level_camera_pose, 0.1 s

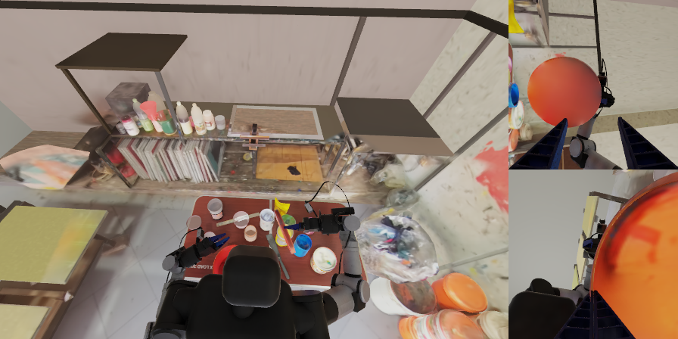R 156 890 371, -98 18 8, 19 96 22, 3. L -138 978 360, 85 -21 48, -23 -97 -3, 56. Camera 1349, 1 77 63, 100 -1 0
R539722343402518508519596522003 L466745340585479548477403497056

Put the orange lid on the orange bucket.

R528710342401492494491599509000 L465740335582459540465409479056
